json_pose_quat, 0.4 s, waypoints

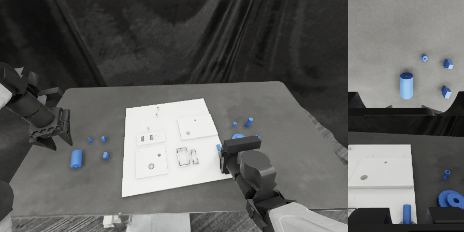R 366 -191 20, 90 9 -44, 10 -100 0, 12. L 399 354 106, 4 0 -100, 24 -97 1, 49. Camera 157 -11 544, 61 -2 -79, -6 -100 -2
{"right": {"position": [0.366, -0.191, 0.020], "rotation": [0.025, -0.846, -0.042, -0.531], "gripper": 0.012}, "left": {"position": [0.399, 0.354, 0.106], "rotation": [0.001, 0.992, 0.123, 0.018], "gripper": 0.049}}

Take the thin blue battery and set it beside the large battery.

{"right": {"position": [0.365, -0.191, 0.026], "rotation": [0.025, -0.847, -0.042, -0.529], "gripper": 0.000}, "left": {"position": [0.398, 0.343, 0.109], "rotation": [0.001, 0.992, 0.123, 0.022], "gripper": 0.035}}
